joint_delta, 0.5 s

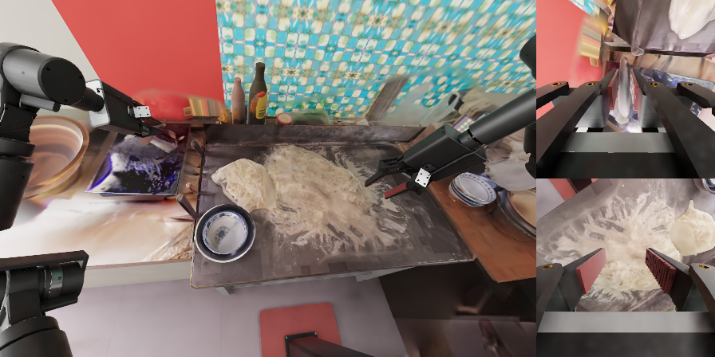R joints -10 67 63 -89 73 118 -74, 418 -54 250, 11 20 -97, 48 84 23, 59. L joints 46 36 -90 -76 -62 84 63, 678 590 233, 57 -17 -80, -82 -19 -54, 16. Camera 163 332 691, 55 -14 -82, -10 -99 10

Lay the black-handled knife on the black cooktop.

R500500500500500500500502 L835591432361687259811484
